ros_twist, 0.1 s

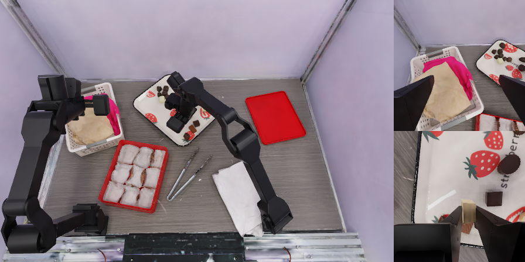R 408 2 65, 11 16 -98, 84 -55 0, 13. L 353 309 284, 76 2 -65, 0 -100 -3, 86. Camera -115 -48 920, 48 0 -88, -1 -100 0

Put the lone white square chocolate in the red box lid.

right_twist: {linear: {x: 0.073, y: -0.288, z: -0.023}, angular: {x: -0.02, y: 0.01, z: -0.56}}
right_gripper: {position: 0.005}
left_twist: {linear: {x: 0.000, y: 0.000, z: 0.000}, angular: {x: 0.00, y: 0.00, z: 0.00}}
left_gripper: {position: 0.086}
